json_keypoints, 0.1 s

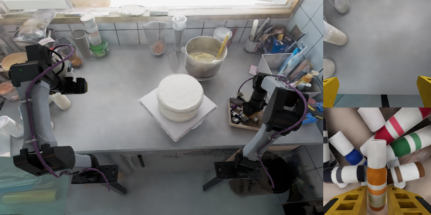R 270 -456 54, -17 -10 -98, 40 -92 2, 19. L 277 388 306, 47 2 -88, 3 -100 -1, 93. Camera -176 32 882, 52 -2 -85, -3 -100 0
{"right": {"points": [290.0, -444.7, 171.8, 261.8, -438.5, 53.7, 277.4, -474.1, 54.5]}, "left": {"points": [221.3, 386.2, 412.4, 278.9, 332.0, 305.9, 275.7, 444.9, 306.6]}}

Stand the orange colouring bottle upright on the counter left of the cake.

{"right": {"points": [290.6, -444.1, 174.1, 265.0, -444.2, 56.2, 274.9, -466.7, 56.7]}}
